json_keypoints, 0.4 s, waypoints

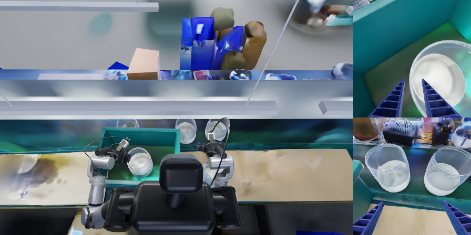R 441 -223 239, 81 12 -57, 15 -99 1, 103. L 385 285 186, 55 -35 -76, -57 -82 -4, 33. Camera -177 6 1416, 56 -2 -82, -2 -100 2
{"right": {"points": [343.7, -237.7, 308.2, 431.7, -162.4, 239.0, 450.3, -284.3, 239.8]}, "left": {"points": [318.7, 326.7, 276.7, 370.0, 263.0, 184.9, 400.4, 306.8, 186.9]}}

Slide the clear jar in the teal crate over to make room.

{"left": {"points": [331.1, 318.6, 258.9, 382.7, 254.9, 167.5, 412.6, 297.9, 169.4]}}
